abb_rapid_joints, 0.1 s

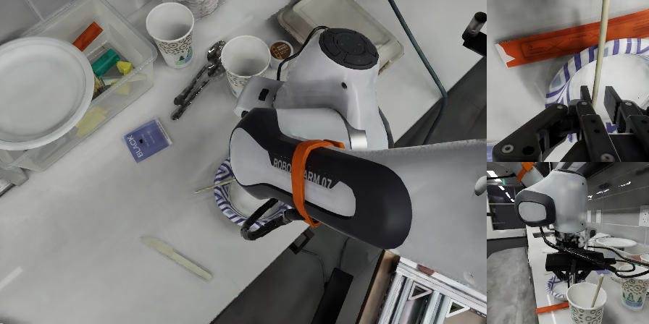R joints 16 -3 -53 -144 21 143 -102, 396 -243 45, 18 19 -97, -74 67 0, 22. Camera 319 -20 768, 15 -29 -95, -90 -44 0
MoveAbsJ [16.0,-3.2,-52.9,-144.3,21.4,142.8,-101.9], vmax, fine, tool0;
g_MoveTo 21.5;

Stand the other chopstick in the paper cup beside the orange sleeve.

MoveAbsJ [16.1,-2.4,-52.9,-143.7,21.8,142.6,-102.3], vmax, fine, tool0;
g_MoveTo 20.9;
